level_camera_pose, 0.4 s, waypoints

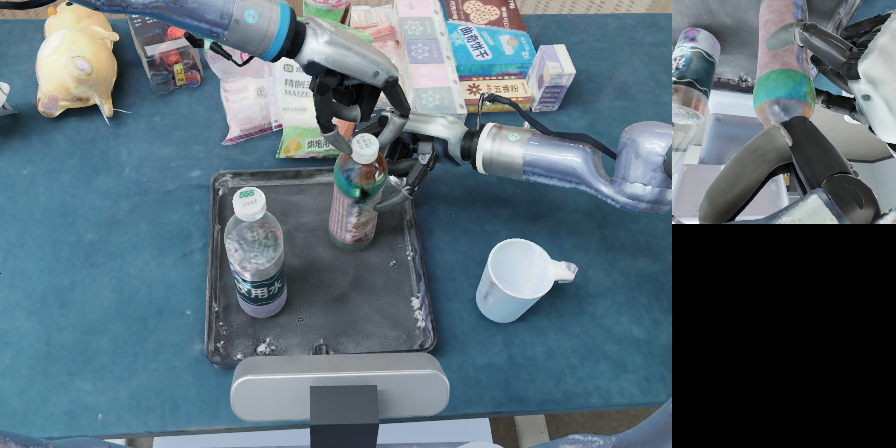R 55 597 415, -75 21 -62, -64 0 77, 58, tips -30 87 119, -52 139 133, -39 71 72, -53 67 67, -67 70 56. L 50 514 413, 20 72 -66, 96 0 29, 28, tips 13 94 115, 36 121 144, 40 64 97, 48 68 75, 62 72 65. Camera 715, 3 85 52, 100 -4 0
R514649354425521438436500577058t500500500i500500500m500500500r500500500l500500500 L512629353520572434596500529028t500500500i500500500m500500500r500500500l500500500

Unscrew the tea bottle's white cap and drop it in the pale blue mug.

R514649354414521454452500588012t500499501 L513628353539572443582500557000
